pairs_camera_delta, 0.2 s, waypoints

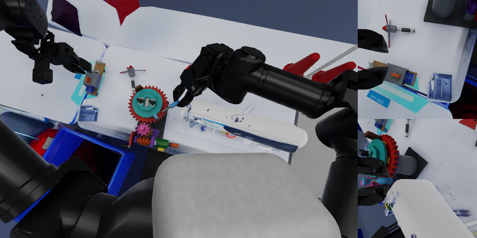R -5 -66 676, -41 43 81, 53 83 -17, 16. L -397 -205 749, 19 19 96, -98 9 18, 29. Camera 863, 0 -20 -98

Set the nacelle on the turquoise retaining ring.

R: position x=+0 y=+0 z=+0 rotation rx=-0.1 ry=-0.1 rz=+0.5 grip=-16 | L: position x=-21 y=-29 z=+43 rotation rx=+2.1 ry=-5.9 rz=+9.4 grip=+1
